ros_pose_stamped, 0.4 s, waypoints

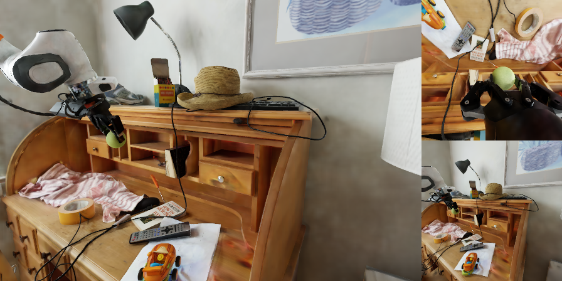R 587 43 318, 45 11 -89, -13 99 5, 60. Camera 236 -662 454, 77 61 -20, 62 -78 0
pose: {position: {x: 0.5868, y: 0.0429, z: 0.3178}, orientation: {x: -0.055, y: 0.970, z: 0.041, w: 0.233}}
gripper: {position: 0.0597}

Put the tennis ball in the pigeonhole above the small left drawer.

pose: {position: {x: 0.5988, y: 0.2077, z: 0.3033}, orientation: {x: -0.004, y: 0.956, z: -0.003, w: 0.292}}
gripper: {position: 0.0198}
